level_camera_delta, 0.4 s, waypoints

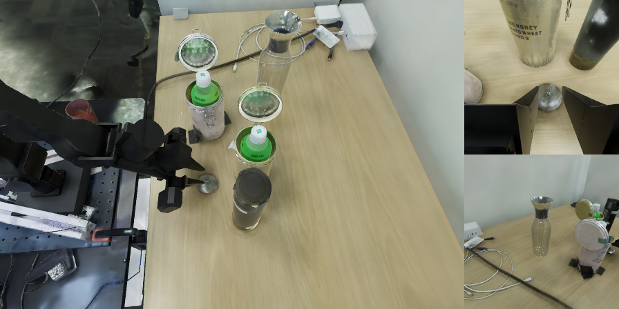R -74 554 229, 76 65 3, 4 0 -100, 30. Camera 616, 1 89 46, 100 -1 0

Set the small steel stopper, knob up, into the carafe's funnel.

R497505500500499501499
